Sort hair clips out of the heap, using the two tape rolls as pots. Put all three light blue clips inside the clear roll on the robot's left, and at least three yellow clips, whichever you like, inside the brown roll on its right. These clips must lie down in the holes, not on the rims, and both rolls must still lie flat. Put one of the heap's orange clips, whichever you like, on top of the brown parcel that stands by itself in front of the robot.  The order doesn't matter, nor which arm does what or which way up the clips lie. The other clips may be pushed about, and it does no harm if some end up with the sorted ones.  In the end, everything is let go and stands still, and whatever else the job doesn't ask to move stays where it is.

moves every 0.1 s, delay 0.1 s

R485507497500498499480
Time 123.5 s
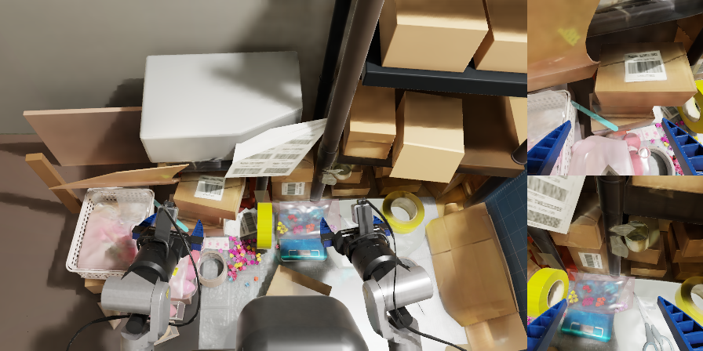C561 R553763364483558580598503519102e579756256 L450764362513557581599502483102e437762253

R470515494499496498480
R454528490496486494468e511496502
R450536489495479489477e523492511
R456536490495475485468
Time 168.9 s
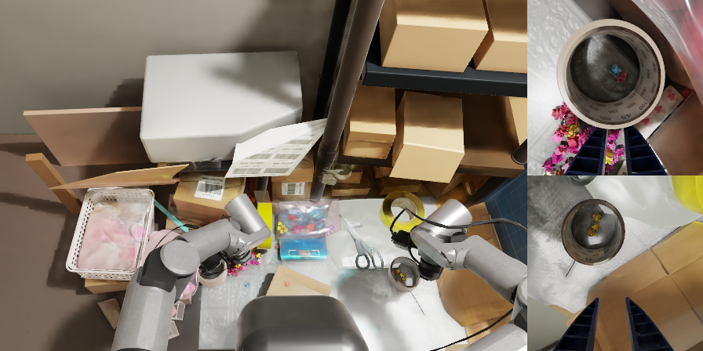C561 R618797339527596499553486584030e618694289 L476822358474596504429478567017e457720314

L500508499
L500507499
L499505499
L498503498
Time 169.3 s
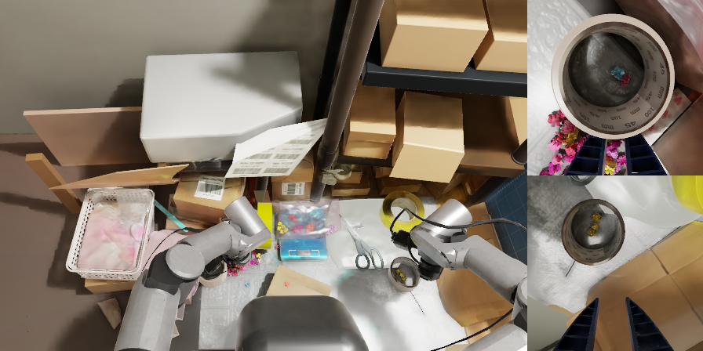C561 R618797339527596499553486584030e618694289 L476825358474596504429478567017e459722313

L497501498
L496501496
L496501497
L497501499
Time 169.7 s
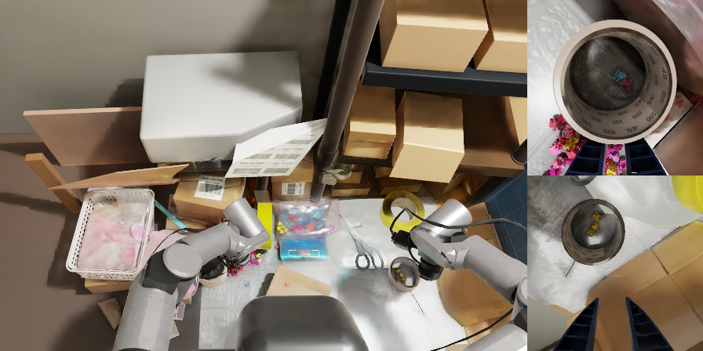C561 R618797339527596499553486584030e618694289 L476826357474596504429478567016e457722313

L498501499500500500484
L498501499500500500484
L498501500500500500495
L498501501
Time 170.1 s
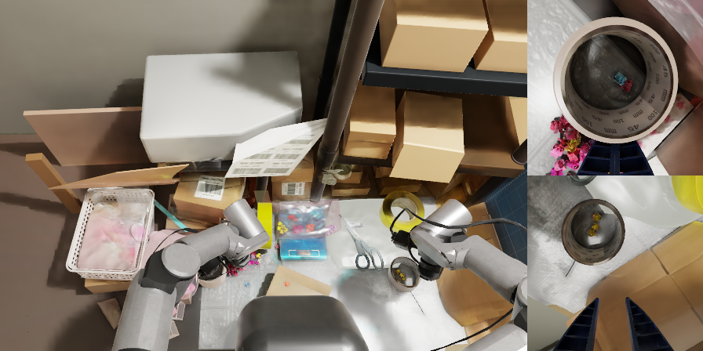C561 R618797339527596499553486584030e618694289 L475826357474596504429478567000e457722313

hold
hold
L500500500
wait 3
L501494501
L502488502
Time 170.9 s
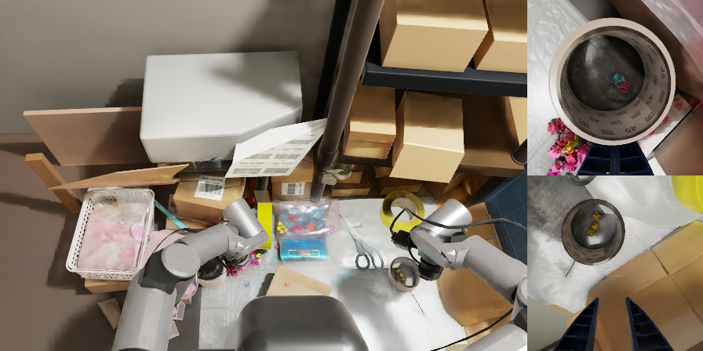C561 R618797339527596499553486584030e618694289 L475826357474596504430478568000e456722314

L506481499500499500517
L509480495500499500517
L507485497500500500512
L502491500
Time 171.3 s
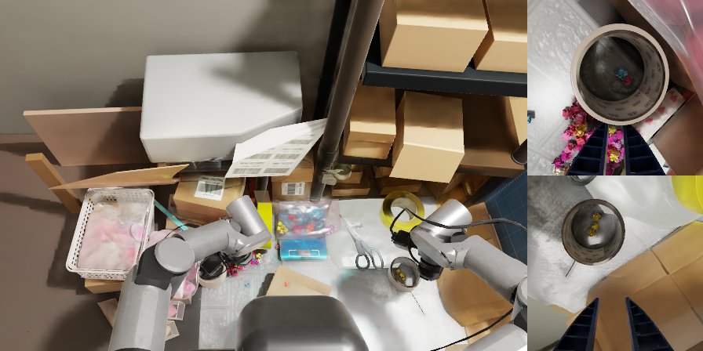C561 R618797339527596499553486584030e618694289 L477820356474596503429478567015e454718315

L499495501
L500498501
hold
hold
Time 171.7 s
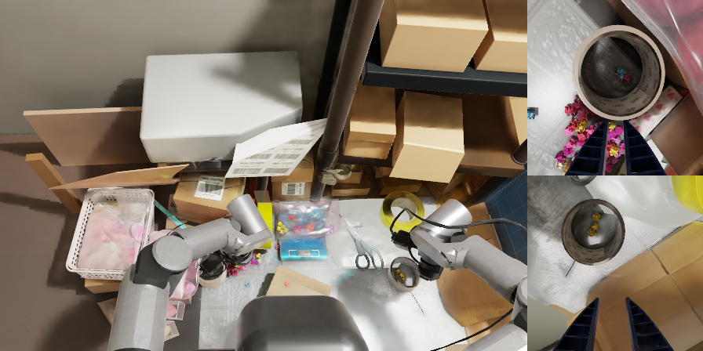C561 R618797339527596499553486584030e618694289 L477818356474596504429478567016e453717316

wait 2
L499501499
L497503499
L495505499
L493506499
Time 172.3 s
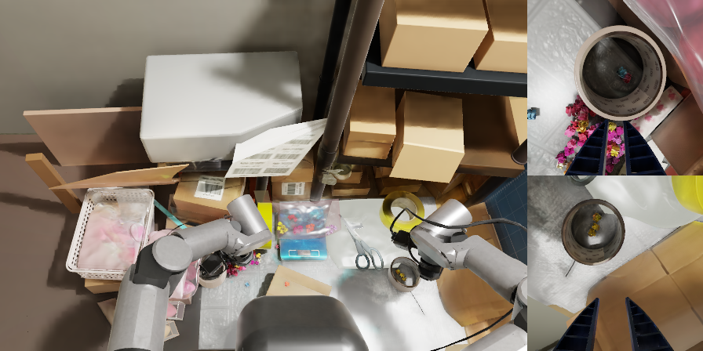C561 R618797339527596499553486584030e618694289 L477819356474597503429479567016e453717316

L493505498
L495504499501501500500
L496505500
L497506499
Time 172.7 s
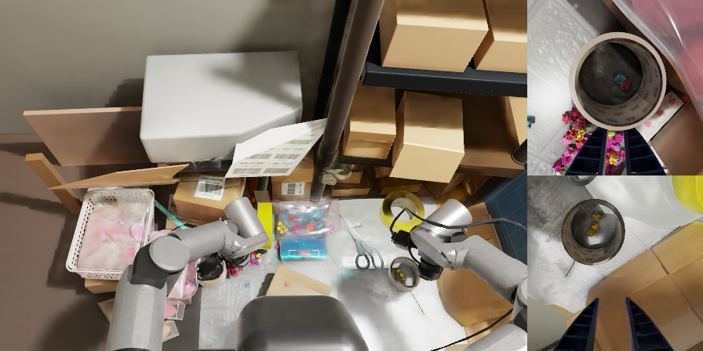C561 R618797339527596499553486584030e618694289 L476820355474596504430478568016e452718316

L496507499
L497507500
L499506500
L500506500
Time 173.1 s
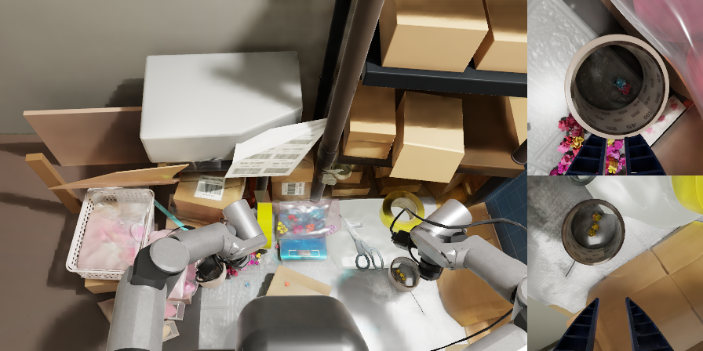C561 R618797339527596499553486584030e618694289 L475822355474596504429478567016e451719315

L500506500
L499506499
L499506500
L499506500
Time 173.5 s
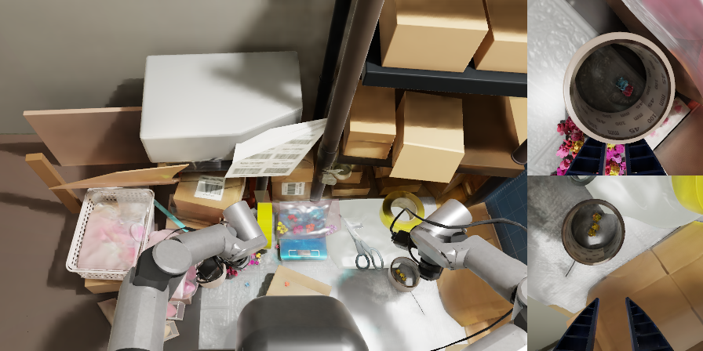C561 R618797339527596499553486584030e618694289 L475824355474596504429478567016e453720315

L500506500
L500505500
L499504500
L500500500
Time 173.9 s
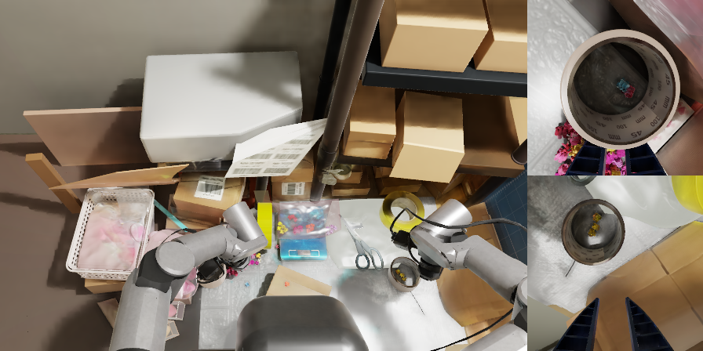C561 R618797339527596499553486584030e618694289 L475826355474596504429478567016e454721314

hold
hold
hold
L497500501
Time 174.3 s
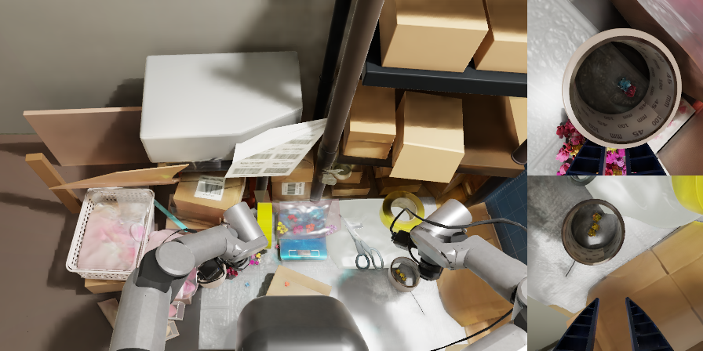C561 R618797339527596499553486584030e618694289 L475826355474596504430478568016e454721314

L496500501500499500500
L497500501500499500484
L499500500500499500484
L500501500500500500492
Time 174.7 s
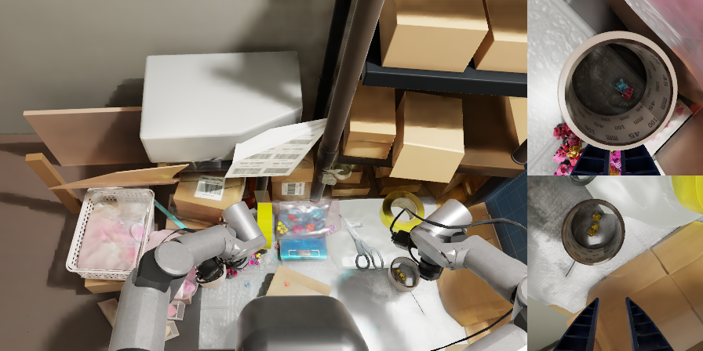C561 R618797339527596499553486584030e618694289 L474825355474596504429478567009e453721314

L500501500500500500492
L500501500499500500492
hold
hold
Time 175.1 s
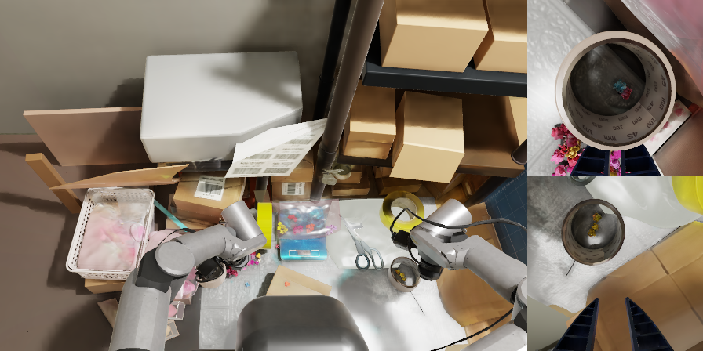C561 R618797339527596499553486584030e618694289 L474825355474596504429478567009e454721314

hold
hold
L502493500501497500492
L503486501502494500492
L502478505504485500492
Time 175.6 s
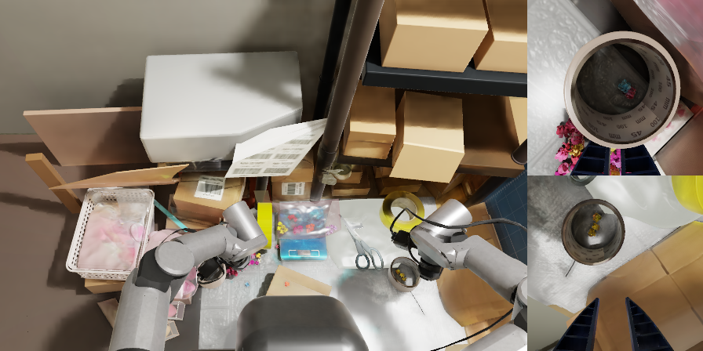C561 R618797339527596499553486584030e618694289 L475824355474596503427478565009e453721314

L502474507507476499492
L503477504508474499492
L501480502507475500492
L497484498507475500492
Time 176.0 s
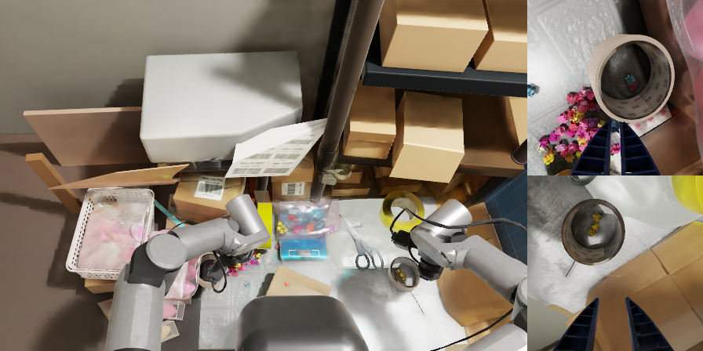C561 R618797339527596499553486584030e618694289 L476816355474596503410474534009e450716316

L495486496507474499492
L491491494507474499492
L489495495507474499492
L487499495507474500492
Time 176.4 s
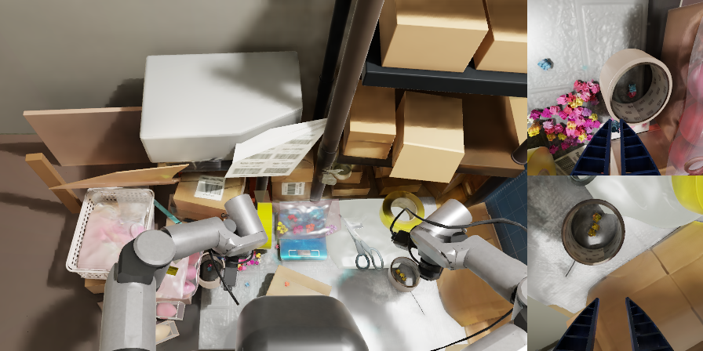C561 R618797339527596499553486584030e618694289 L474812352474596502404474494009e446713317

L486502495507474500492e490493501
L487502494507475500492e490492501
L485500495507475500492
L486501494507474499492
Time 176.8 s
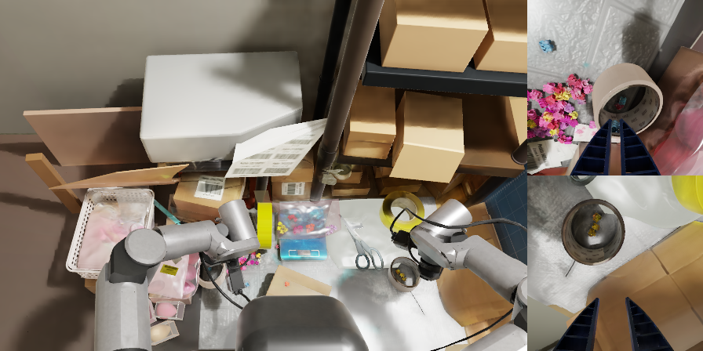C561 R618797339527596499553486584030e618694289 L470813349473596502414477454009e441712317

L485503492507474499492
L489511494507474499492
L491519497506475499492
L494520499504484500492
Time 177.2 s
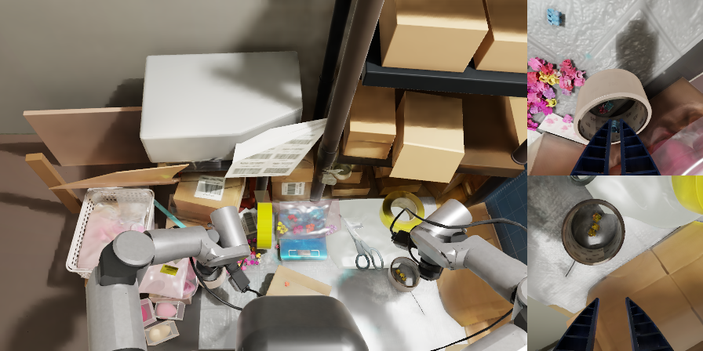C561 R618797339527596499553486584030e618694289 L465816346474597501438484423009e437713316

L497517500502492500492e506507499
L498509501501496500514
L497502502501499501506
L500499503
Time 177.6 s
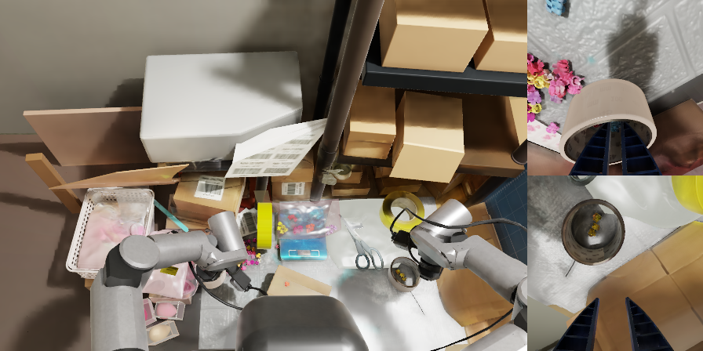C561 R618797339527596499553486584030e618694289 L463822345474597501448486416013e438716315

L500499502
L500499503
L500499503
L500499502
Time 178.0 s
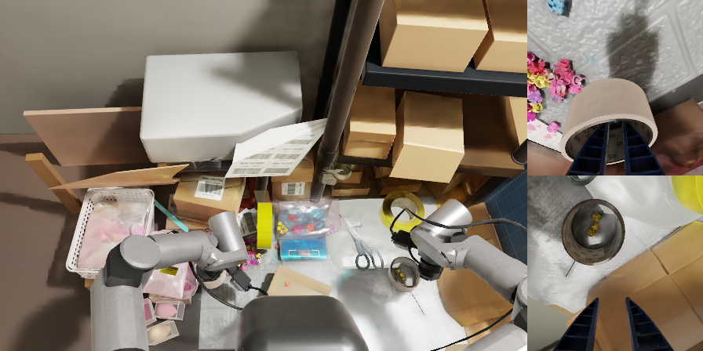C561 R618797339527596499553486584030e618694289 L463822345474596501448487416015e438716315

hold
hold
L502489500
L504478499
L514473496500499497500
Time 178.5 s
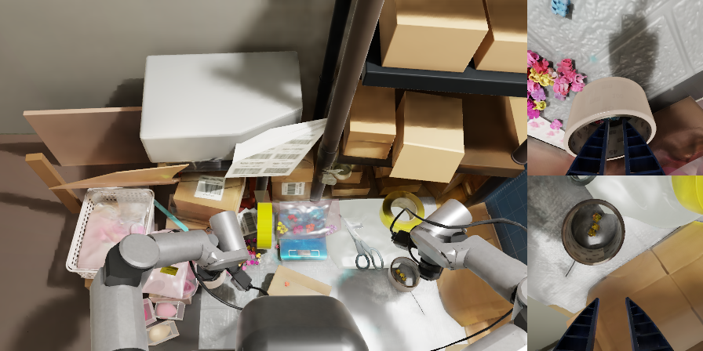C561 R618797339527596499553486584030e618694289 L464819345474596501447487416015e437714316

L524474491500499494500
L542482486499500485500
L554490483498500478500
L549503483498499484504
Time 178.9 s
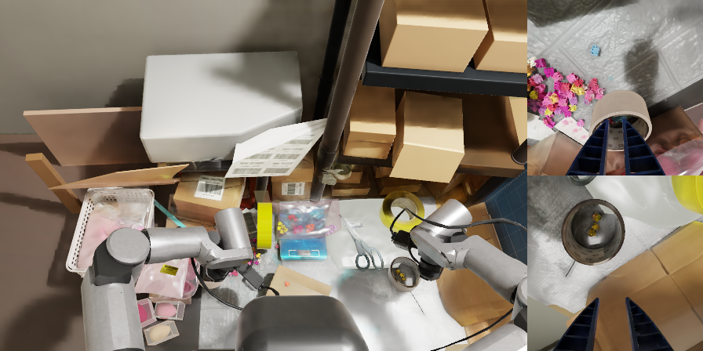C561 R618797339527596499553486584030e618694289 L478810341489599501446495416015e435710317

L540513486499499493500
L526520491
L511522495
L501515498
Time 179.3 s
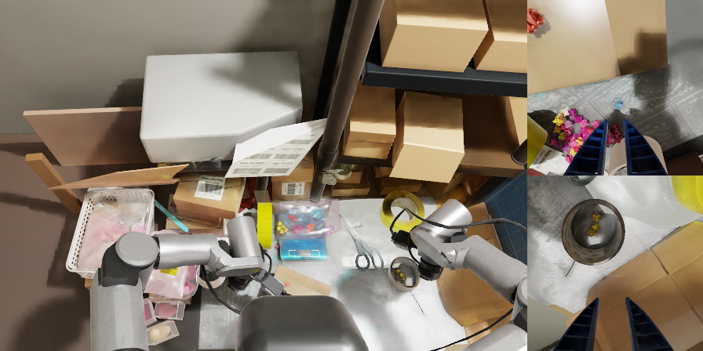C561 R618797339527596499553486584030e618694289 L492815337500600500446500416018e438714316

L500505498
hold
hold
L499506500
L499512500
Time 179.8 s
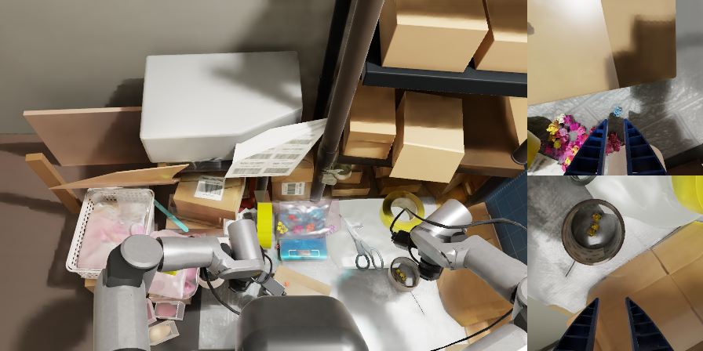C561 R618797339527596499553486584030e618694289 L492818337500600500446500416018e440717315

L499516499
L499517499
L499514499
L499511498
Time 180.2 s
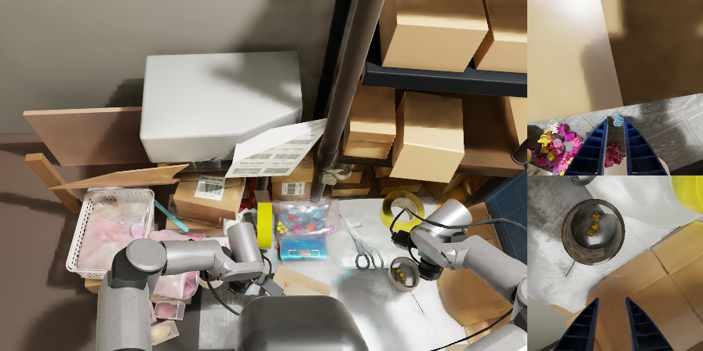C561 R618797339527596499553486584030e618694289 L492823337500600500446500416018e441719315

L500506499
L500503499
L500501499500500500482
L500501499500500500482
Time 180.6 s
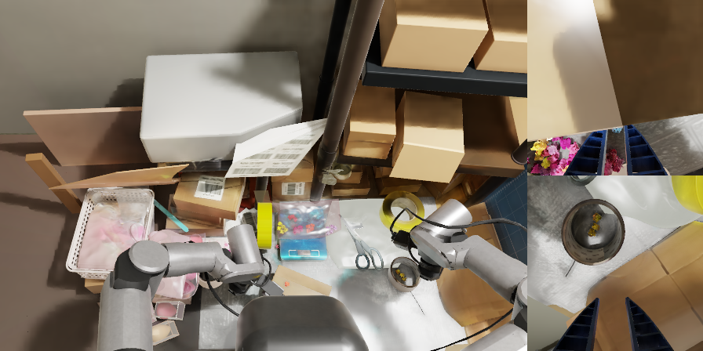C561 R618797339527596499553486584030e618694289 L492826337500600500446500416013e442721314

L500501499500500500493
L500501499500500500493
L500501499500500500493
hold
L500492500
L500484500
L496476505
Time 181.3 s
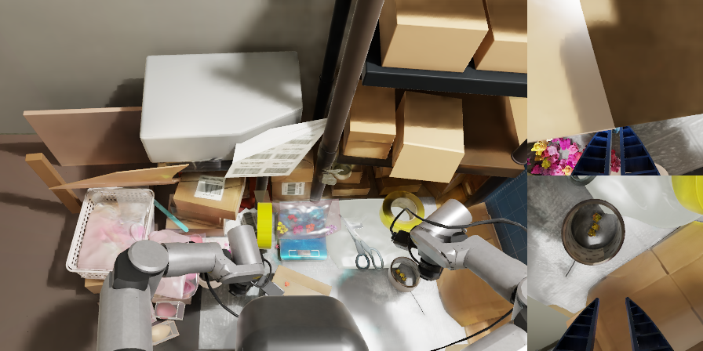C561 R618797339527596499553486584030e618694289 L492824336500600500446500416008e441720314

L492474507501498500493
L479473513503495501493
L468473517504494501493
L461481519505493501493
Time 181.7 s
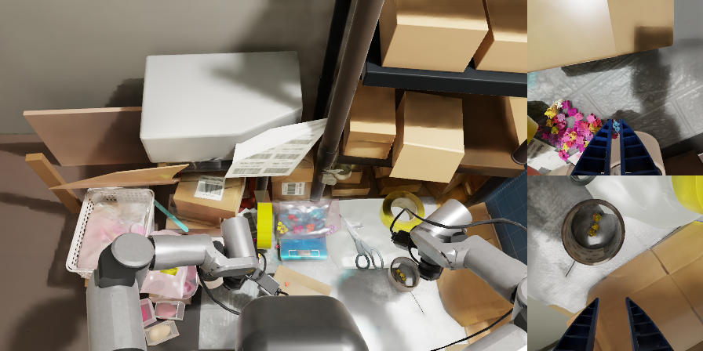C561 R618797339527596499553486584030e618694289 L487814339500600502449501414008e435714315

L460489517505492501493
L464503512504493501493e473502490
L466513509503494501493e478510489
L478519503501496500493
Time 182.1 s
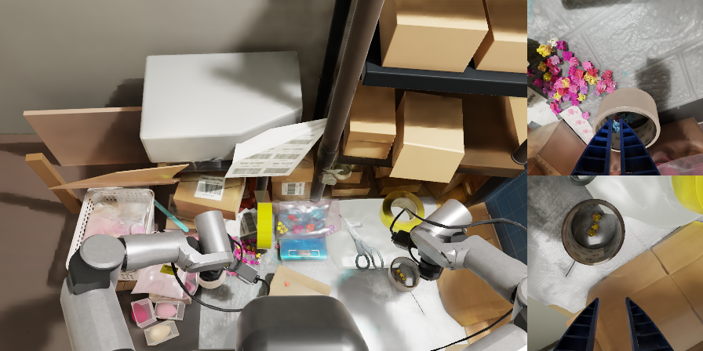C561 R618797339527596499553486584030e618694289 L471812345498600508458507409008e424711313

L489520503501497500493
L496519501
L499516500
L500509500500500500514
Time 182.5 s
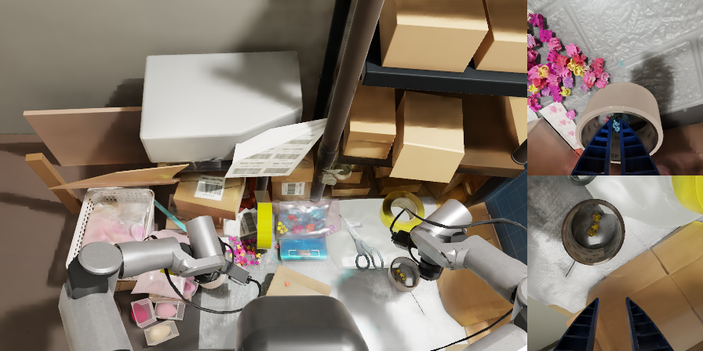C561 R618797339527596499553486584030e618694289 L467820346497600509462508408008e422715311

L500503500500500500507
hold
hold
hold
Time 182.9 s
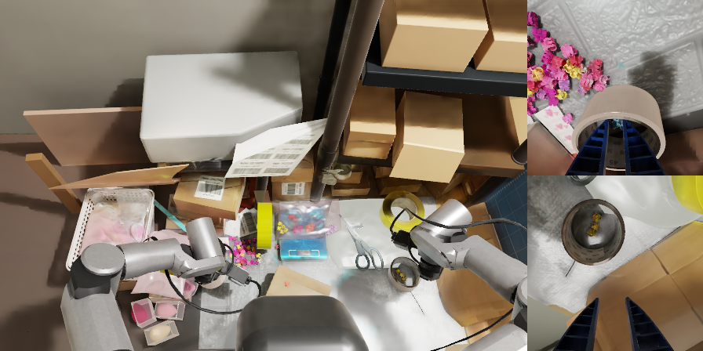C561 R618797339527596499553486584030e618694289 L467821346497600509462508408015e422716311

hold
L501490500
L501480499
L500467498
L500461495
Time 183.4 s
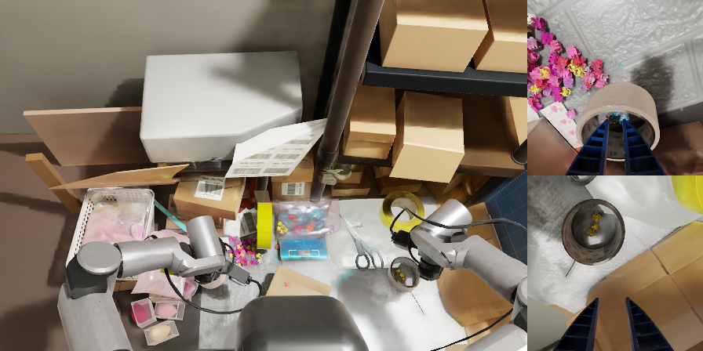C561 R618797339527596499553486584030e618694289 L467816345497600509461507408015e421713311

L499459500
L497461506
L492466513501500500513
L488471517501500500513
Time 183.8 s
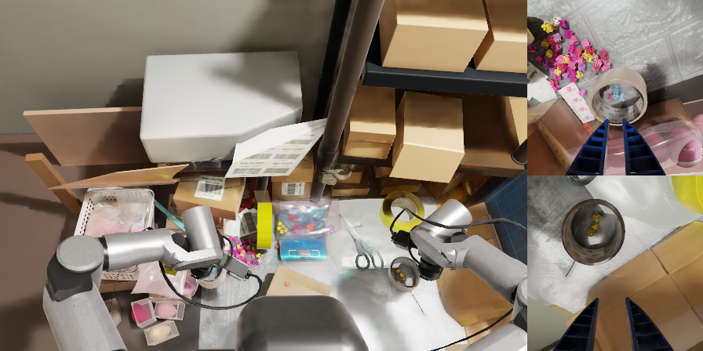C561 R618797339527596499553486584030e618694289 L467801345497600509461507408017e417704311

L486476515501499501510
L487479512
L493488506
L496495503
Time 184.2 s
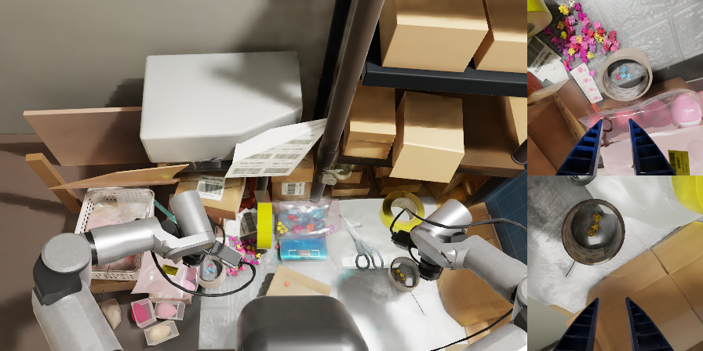C561 R618797339527596499553486584030e618694289 L462793350497599510462508408029e414699310

L498499500
L498499500
hold
hold
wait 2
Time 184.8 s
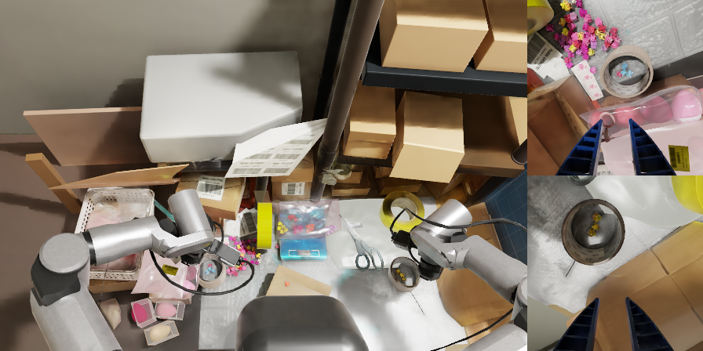C561 R618797339527596499553486584030e618694289 L462792350497599510462508408029e414699310

hold
hold
hold
hold
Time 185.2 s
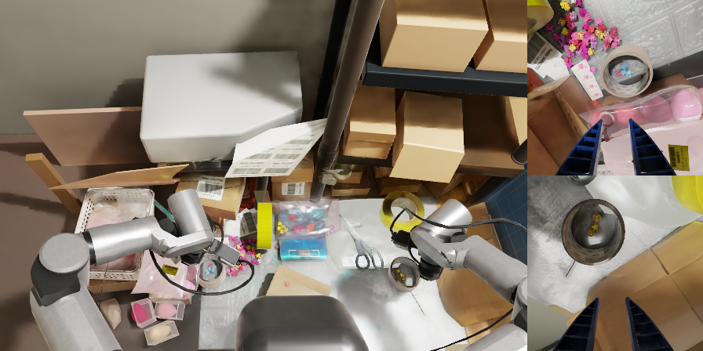C561 R618797339527596499553486584030e618694289 L462792350497599510462508408029e414699310

hold
hold
hold
hold
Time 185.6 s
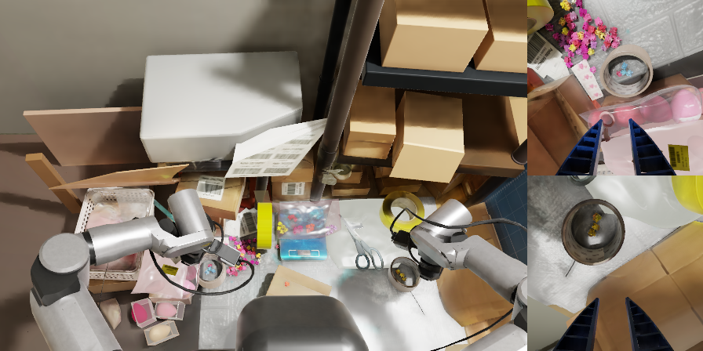C561 R618797339527596499553486584030e618694289 L462792350497599510462508408029e414698310

hold
hold
hold
hold
